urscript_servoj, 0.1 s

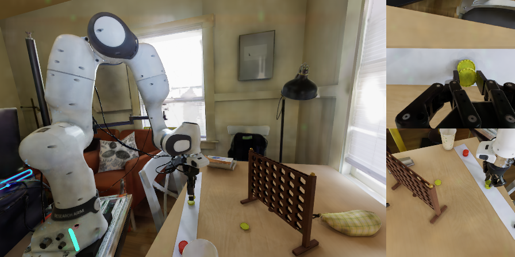R joints 7 15 10 -150 -10 163 41, 393 132 46, -4 -1 -100, 25 97 -2, 31. Camera 309 -522 492, 16 97 -19, 98 -17 -5
servoj([0.1148, 0.2633, 0.1705, -2.6235, -0.1667, 2.8448, 0.7080])
rq_move(165)

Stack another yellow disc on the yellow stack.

servoj([0.1501, 0.2721, 0.1403, -2.6581, -0.2011, 2.9242, 0.7654])
rq_move(255)
